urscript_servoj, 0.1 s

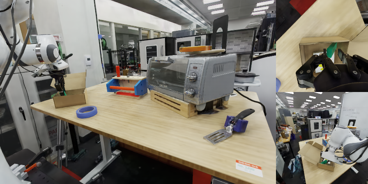R joints 41 24 1 -119 -1 158 86, 482 444 73, 18 18 -97, 67 69 25, 38. Camera -18 -437 299, 81 51 -28, 51 -85 -7
servoj([0.7197, 0.4226, 0.0208, -2.0683, -0.0096, 2.7515, 1.4928])
rq_move(140)

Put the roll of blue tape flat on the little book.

servoj([0.7277, 0.4490, 0.0160, -2.0063, -0.0173, 2.6020, 1.5026])
rq_move(104)
